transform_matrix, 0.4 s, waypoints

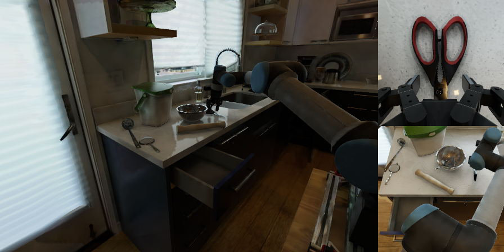R 864 -365 28, 16 -3 -99, -16 -99 0, 66. Camera 156 657 393, 63 -68 -36, -74 -67 -2
matrix: 0.973 -0.163 0.161 0.864 -0.161 -0.987 -0.027 -0.365 0.164 0.000 -0.987 0.028; gripper: 0.066

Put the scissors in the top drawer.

matrix: 0.975 -0.164 0.152 0.863 -0.162 -0.986 -0.024 -0.363 0.154 -0.001 -0.988 0.020
